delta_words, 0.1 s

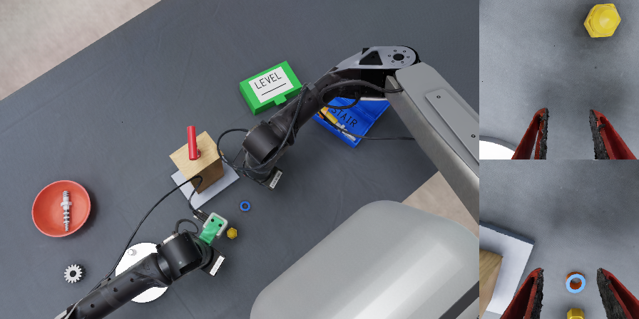R 33 850 195, -5 100 -4, 87 3 -50, 37. L -82 870 23, 9 99 7, 84 -4 -53, 35. Camera 919, 0 96 28, 100 0 0

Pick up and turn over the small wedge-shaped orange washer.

R left 16 near 42 tipnear 1 ccw 7 tipright 1 open 1 L left 49 up 1 ccw 4 tipleft 3 open 1
